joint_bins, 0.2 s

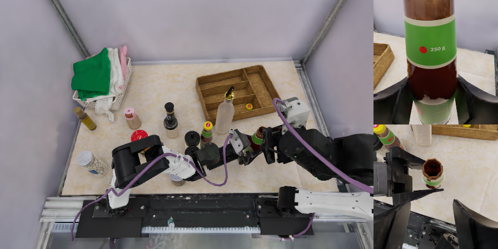R joints 72 48 78 -83 41 39, 137 -205 304, 74 22 -63, 31 -95 3, 57. L joints -71 115 52 72 0 1, 188 -202 176, 34 -93 15, -94 -35 0, 51. Camera -110 22 860, 49 3 -87, 0 -100 -4

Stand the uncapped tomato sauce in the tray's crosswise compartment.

127 128 128 128 128 127 168 128 128 128 128 128 128 107
